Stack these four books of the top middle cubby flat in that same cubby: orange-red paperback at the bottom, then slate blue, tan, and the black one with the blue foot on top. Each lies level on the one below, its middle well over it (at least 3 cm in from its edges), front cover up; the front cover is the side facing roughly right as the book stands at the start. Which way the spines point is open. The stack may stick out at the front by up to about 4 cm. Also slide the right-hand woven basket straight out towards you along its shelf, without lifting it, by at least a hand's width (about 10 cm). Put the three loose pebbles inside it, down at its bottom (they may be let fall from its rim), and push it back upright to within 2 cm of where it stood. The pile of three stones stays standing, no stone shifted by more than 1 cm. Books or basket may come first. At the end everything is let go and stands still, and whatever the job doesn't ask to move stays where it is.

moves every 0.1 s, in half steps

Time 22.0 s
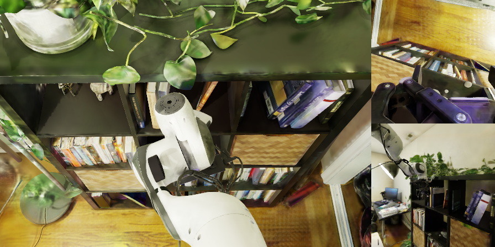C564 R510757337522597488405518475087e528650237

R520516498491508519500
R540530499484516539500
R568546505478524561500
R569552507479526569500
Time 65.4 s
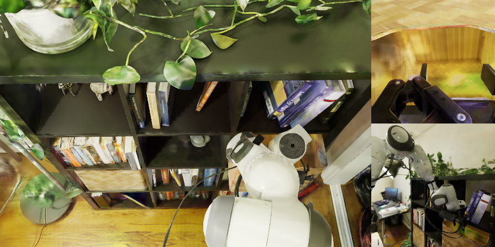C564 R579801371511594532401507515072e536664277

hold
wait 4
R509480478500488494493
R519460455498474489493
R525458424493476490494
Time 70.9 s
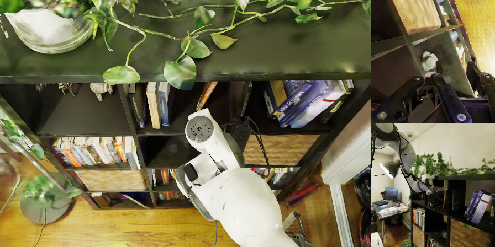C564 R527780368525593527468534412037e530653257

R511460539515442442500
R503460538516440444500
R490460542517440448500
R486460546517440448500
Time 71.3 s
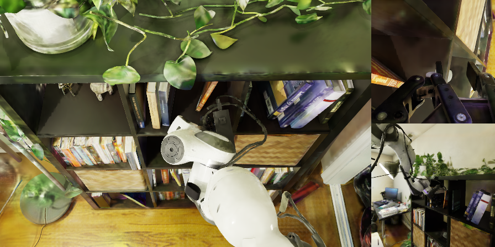C564 R526772377541575552526545415037e529653256

R474462549519436450500
R468464551519436453500
R467464553520436454500
R468464554519436453500
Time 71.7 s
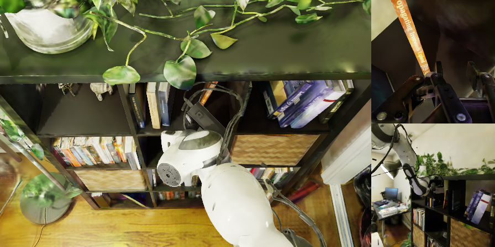C564 R520763388533553578576535445037e528654258

R470472544516444461500
R475476537512454469500
R488490517506476486500
R500500503501494499500
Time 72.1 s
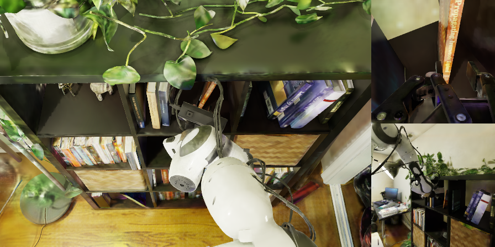C564 R516759395519542589592523469037e528655260

R502504493
R500502494
R500502494
R502502496
R502502496
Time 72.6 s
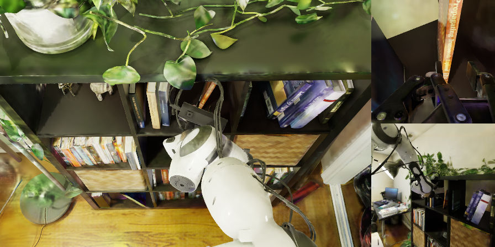C564 R516759395519542589592523469037e528655261

hold
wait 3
R505506526500500500494
R509512554500502500494
R510516570500502500495
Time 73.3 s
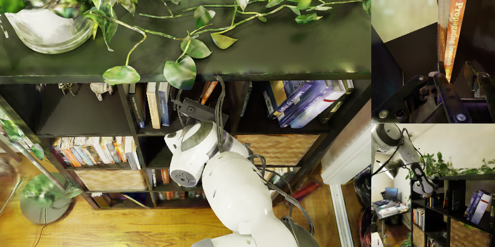C564 R517760401520542589592523468031e528657265

R509518563
R510510548
R512510549
R507508531499500499468
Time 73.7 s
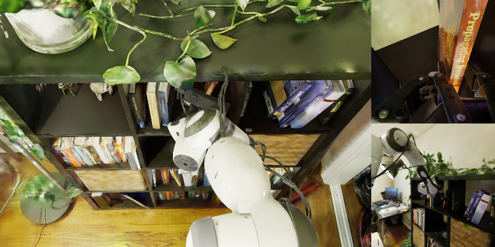C564 R519763411521542588592523467030e529661273

R500504514499498499468
R499498499500500500470
R499500499500500500481
R500500500500500500483
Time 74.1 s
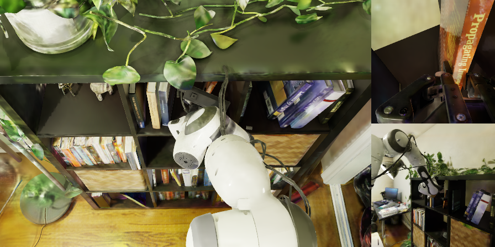C564 R519763411521543588592523468017e529661274

R500500500500500500483
R500500500500500500483
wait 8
R481496482500490494490
R462492465499478487490
R443492444498474486490
R441494440499478487490
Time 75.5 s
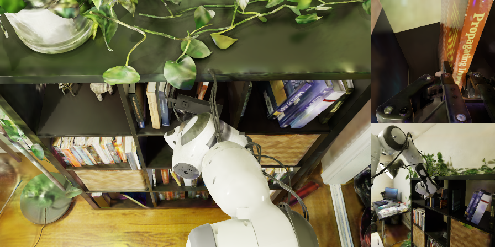C564 R511762404512543590597514481017e528659269

R440496441500480486490
R440496441499480484490
R444494446499480487490
R445496447499480487490
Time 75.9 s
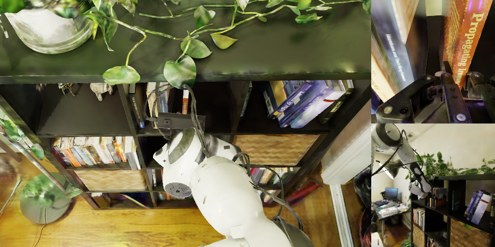C564 R499762392503543590600503495017e526655262

R459496467500486494490
R469496485500494500490
R475496499501496501490
R470498500500494503490
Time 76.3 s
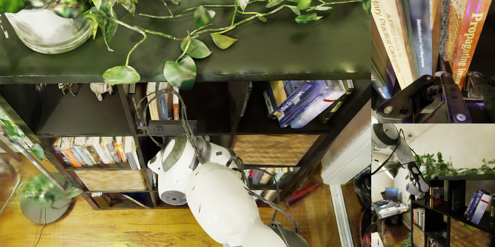C564 R493762388499543590600502501017e526654259

R467498500501494504490
R467498500501494504490
R467498500500492503490
R470496500500494503490
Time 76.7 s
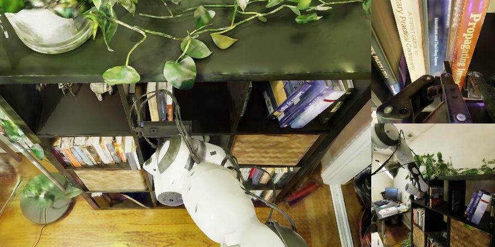C564 R488762388495543590600503504017e525655260

R470496500500494503490
R466496499500494503490
R463496499501492504490
R463496499501492504490
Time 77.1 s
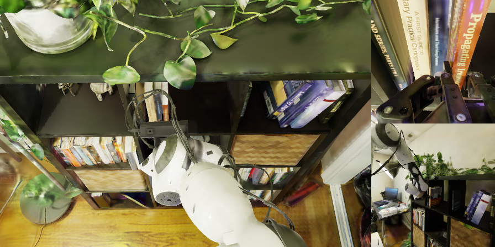C564 R484762387492543590600504507017e524655260

R470496500501494504490
R476496501
R489496502500498500490
R497496503500500497490
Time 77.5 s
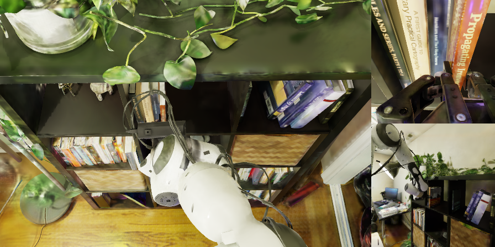C564 R482762387491543590600504508017e524655260

R521496505500504486490
R545494507502510476490
R563496506504512469490
R559498502503508465490
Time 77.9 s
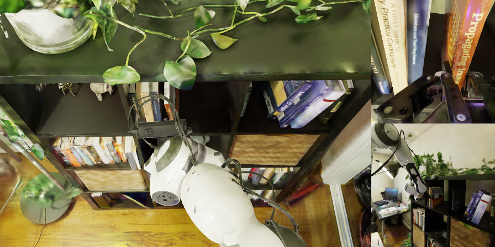C564 R491762388503542591599485503017e525655259

R550502500503502462490
R549502503503502459490
R544508500503502459490
R540510501503502459490
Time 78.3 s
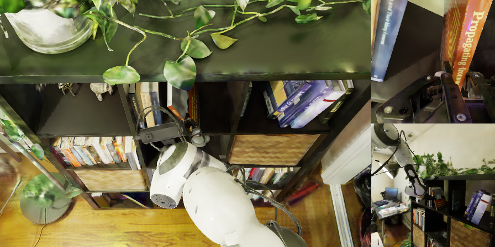C564 R501764388516538591590456503017e525655260

R532516503504500461490
R532518505504500461490
R528522504503500459490
R524524502501500460490
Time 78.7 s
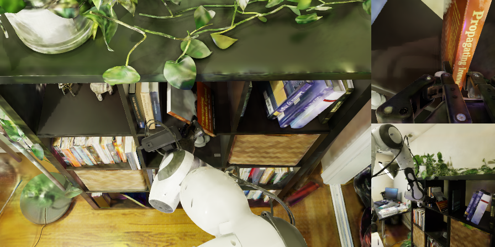C564 R507767388524531592575434503017e524656263

R521526502504500461490
R517528503504500461490
R511530503504500461490
R505530506503500459490
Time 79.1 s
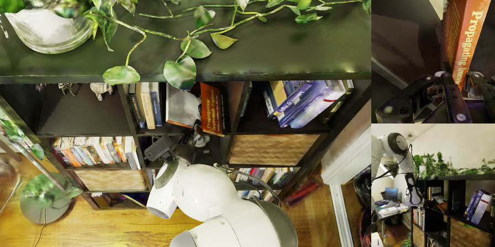C564 R511775388533520592548413502017e520661272

R504530504504500461490
R500530506503500462490
R497524506503498468490
R498518507501500472490
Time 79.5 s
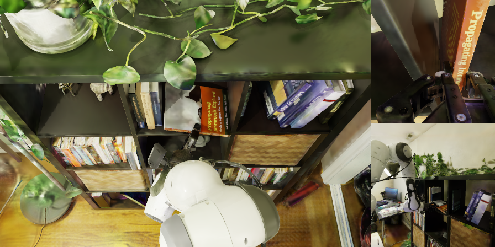C564 R511781388536512593526403502017e516667280

R501514507500500473490
R500514506498500474490
R500512506498500474490
R501512504497500473490
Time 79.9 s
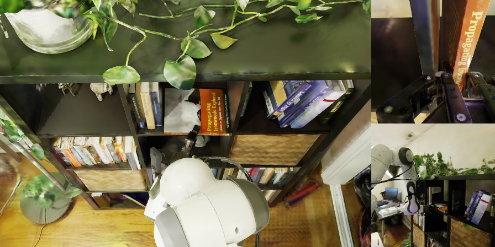C564 R511785388537507593504400506017e513672285

R498504504499500484490
R498498504
R498498504
R500496503
R500496503
R500496503
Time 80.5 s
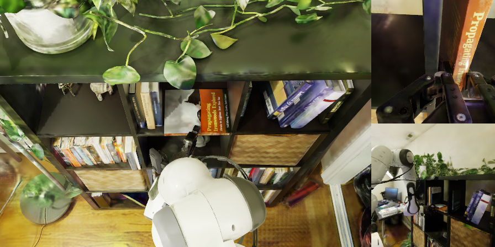C564 R511786388538505592500400506017e512673286

R500498503
R499498501
hold
R498490504494500500518
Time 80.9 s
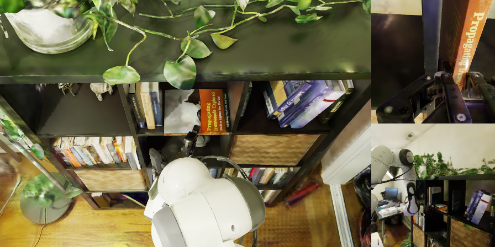C564 R511786388538506592500400506017e512672285

R498482504486500500518
R501484504473500500518
R503494500465500500511
R503506489463500499500
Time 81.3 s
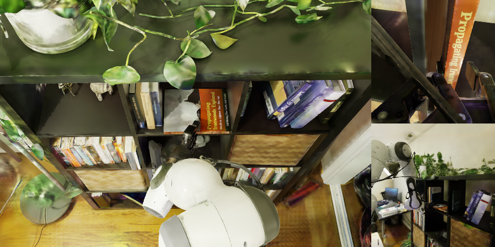C564 R511783389537519591499402521035e516667279

R501506480465500500500
R501506466473502500500
R503502459483502499500
R496496455493502507500
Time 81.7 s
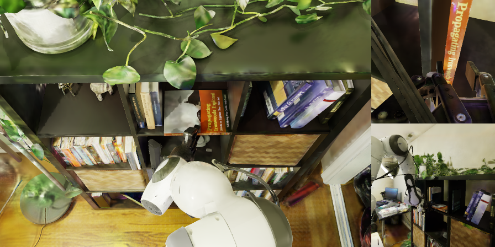C564 R511783385538536585499408539035e519662273

R486490456498502515500
R468462475510504543506
R451448488518506566506
R443442498519504573505
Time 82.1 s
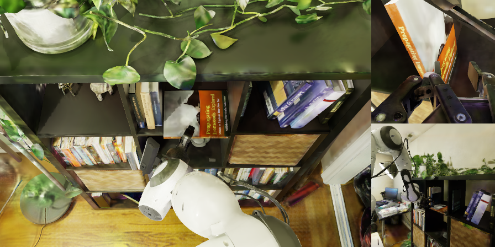C564 R503773380527539588534411530041e522656262

R449446498517506574500
R449450495519506576500
R448448497520506574500
R448450497520506574500
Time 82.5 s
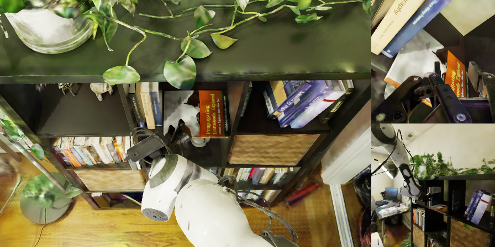C564 R493761380511536593578439514041e524653253

R448448497520506574500
R448446497520506574500
R445444497519506573500
R455456496515504557500
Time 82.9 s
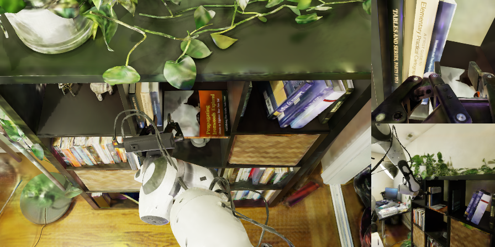C564 R481748381500524597599487504041e524652248

R465468497511504541500
R487490498505502520500
R493504496
R503510497
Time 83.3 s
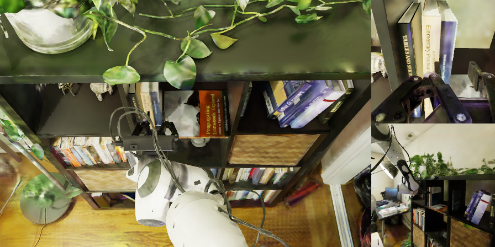C564 R478745380498520598600500502041e524651247

R501508499
R500506497
R500506497
R500506497
hold
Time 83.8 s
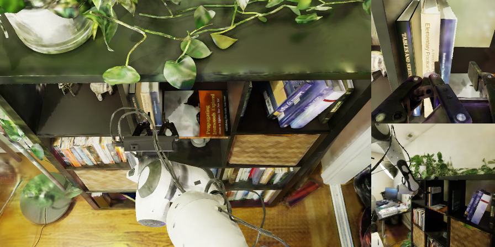C564 R479746380498520598600500502041e524651247

hold
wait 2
R494504522
R489508543500498500500
R488508552
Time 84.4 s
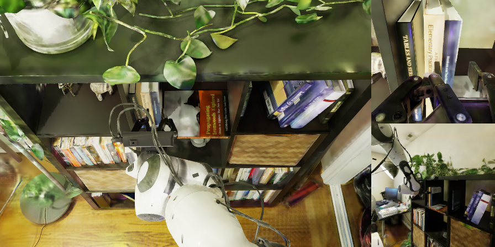C564 R477747385497520598600500503041e523652251

R494508541
R498500527
R498500527
R499504528
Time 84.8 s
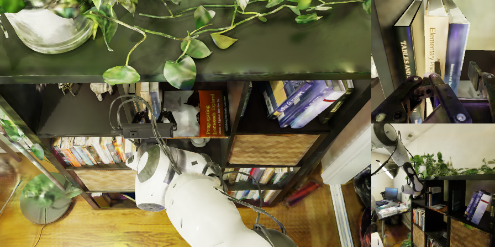C564 R476747391497520598600500503041e522654257

R500504533
R500504530
R500502530
R499500520499498499460
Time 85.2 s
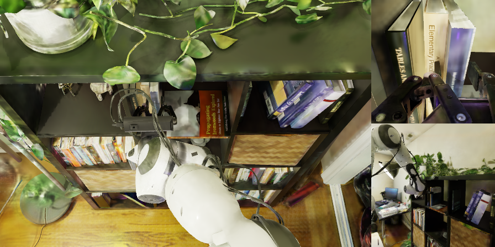C564 R476748396497521598600500503041e522655261

R500500508499498499460
R501498501500500500461
R503498500501502499471
R501498501501502499474
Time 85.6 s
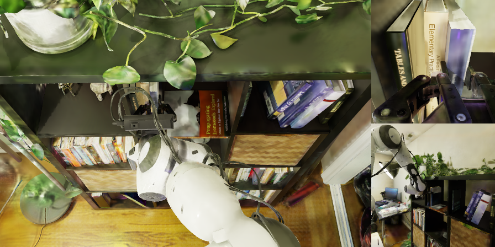C564 R476748397496521598600500504026e522656262

R501498501501502499474
R501498501500500500474
hold
hold
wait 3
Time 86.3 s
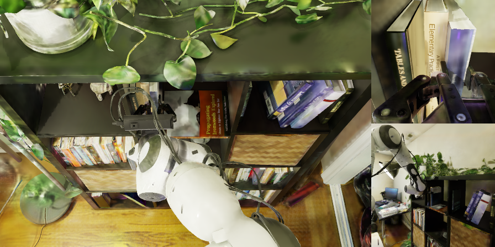C564 R476748397496521598600500504026e522656261

hold
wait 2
R505484487489502502490
R508468473479502503490
R510456461470502503490
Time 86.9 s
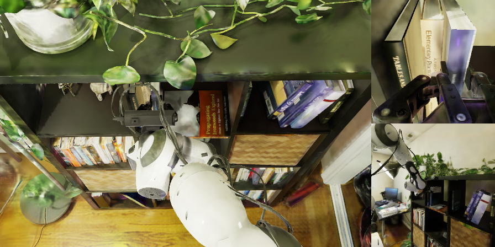C564 R478744394497531595600502503026e523654257

R510460461472504505490
R508472462469506505490
R507474461470504503490
R504474455470504503490
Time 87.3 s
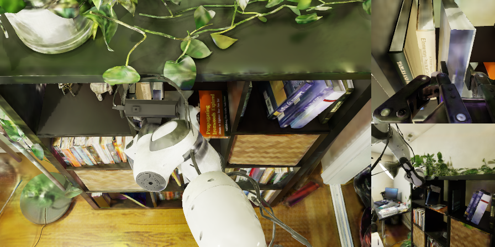C564 R480738387498550587600505499026e526651248

R504480455472506502490
R498488469480504499490
R498488466480504499490
R499486460479508501490
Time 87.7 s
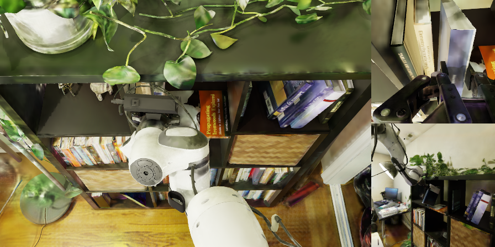C564 R480735380501562579600506495026e528650240

R500488462482506501490
R499490455480506502490
R502492455476508503490
R501488442470510503490
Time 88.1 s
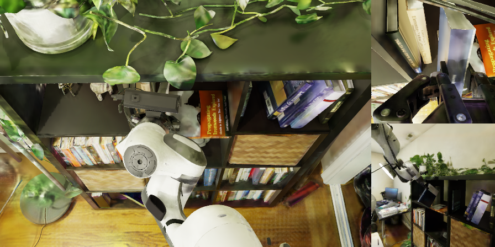C564 R481733372504574567599506488026e530650233

R494484438472510502490
R497486467486504502490
R499494493
R496498504
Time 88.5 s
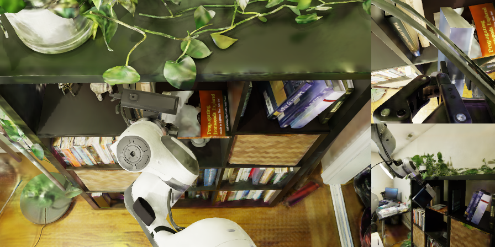C564 R481732366506580560599505484026e532650228

hold
R497496500
R497496500
hold
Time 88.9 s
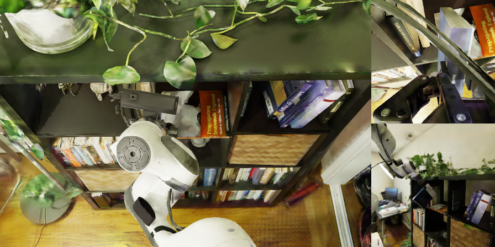C564 R481732366505580560599505484026e532650229

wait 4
R504498499503486483490
R510496499507472469490
R516496496510462461490
R516494496511458457490
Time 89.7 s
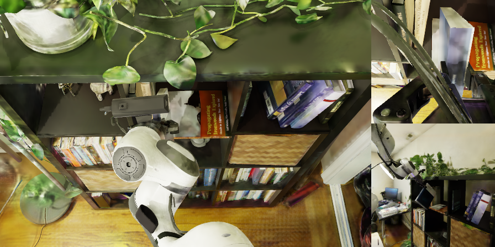C564 R482730366509575566598482506026e532650227

R517496498512458454490
R516500499512460454490
R517510503513460452490
R520520506516462452490
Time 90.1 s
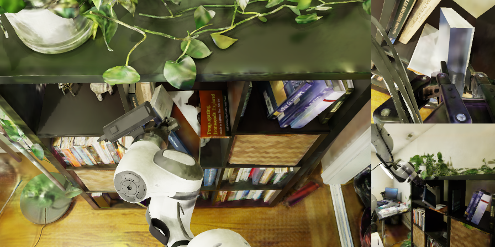C564 R485731366512564576580449531026e531650225

R522538512520466451490
R519548518523470451490
R516564526526474451490
R508544520519484471490
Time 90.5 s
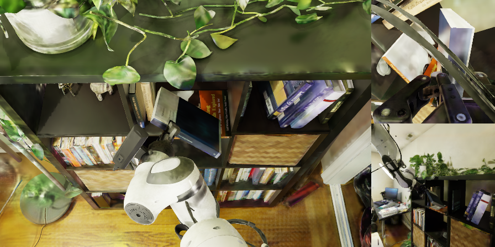C564 R489742369514548586551422535026e527650231

R509550524524484470490
R512562533528480463490
R517590544534482460490
R510594546528484468490
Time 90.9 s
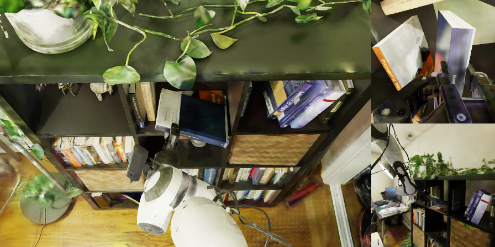C564 R492758375512529595525406525026e524652248

R508572547531486471490
R508558541526490478490
R507558537519494482490
R504550534516494485490
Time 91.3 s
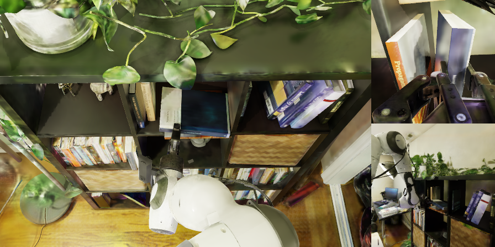C564 R493770382509514599511401513026e521659268

R506542533516494485490
R505534520512496492490
R501524510506496495490
R497518503e480514513
